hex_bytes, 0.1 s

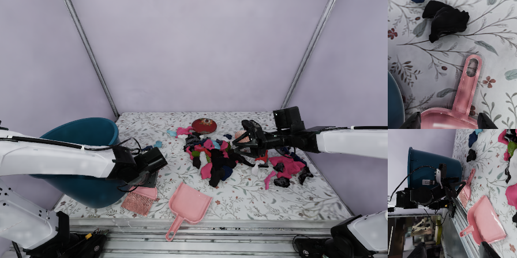R 151 382 352, -96 28 2, 28 94 17, 49. L -204 530 322, -13 87 47, 98 18 -6, 54. Camera 579, -1 64 77, 100 1 0

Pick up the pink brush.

8008008008008008007EC7EC7F884E7F88007FE708
